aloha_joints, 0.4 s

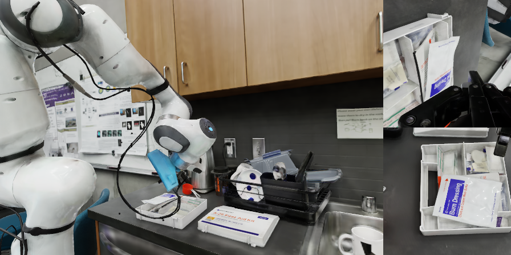R joints 19 -16 -37 -151 53 120 -47, 419 49 156, 18 78 -60, 0 61 80, 0. Camera -178 -549 382, 81 59 -3, 59 -81 -6
[0.328, -0.277, -0.645, -2.636, 0.931, 2.096, -0.825, 0.00]

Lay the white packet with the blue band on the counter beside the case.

[0.298, -0.446, -0.590, -2.851, 1.130, 2.321, -0.763, 0.17]
